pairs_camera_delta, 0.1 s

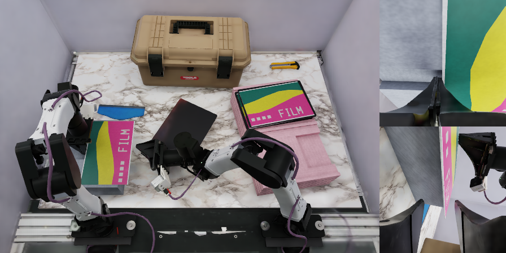R -159 85 942, -97 11 21, -23 -49 -84, 46. L -361 79 948, -4 48 87, 100 2 4, 0. Camera 960, 0 -49 -87

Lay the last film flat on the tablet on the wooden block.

R: position x=+0 y=+0 z=+0 rotation rx=+0.0 ry=+0.0 rz=+0.1 grip=-1 | L: position x=-5 y=-6 z=-10 rotation rx=+0.0 ry=-0.1 rz=+0.1 grip=+1
